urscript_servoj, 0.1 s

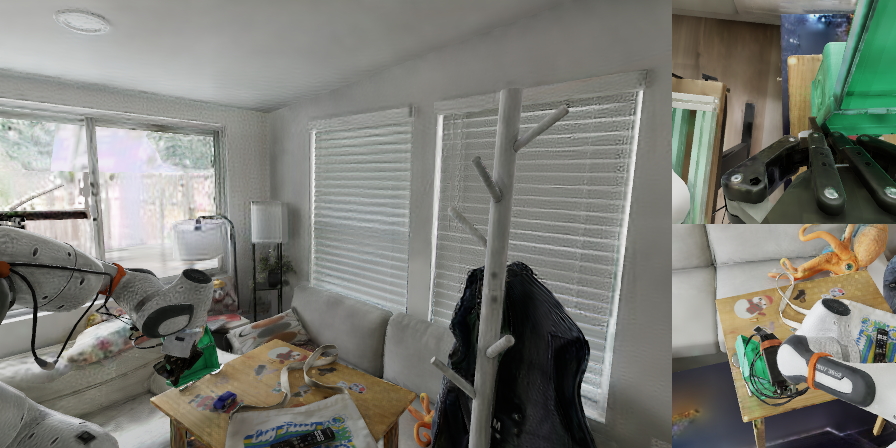R joints 26 -38 -2 -161 26 128 93, 294 216 88, -3 40 -92, 99 12 1, 3. Camera -56 -727 635, 71 69 -12, 70 -71 2
servoj([0.4537, -0.6712, -0.0269, -2.8156, 0.4559, 2.2381, 1.6198])
rq_move(246)

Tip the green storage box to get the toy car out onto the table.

servoj([0.2873, -0.4265, 0.3038, -2.5068, 0.0810, 2.0644, 2.0433])
rq_move(255)
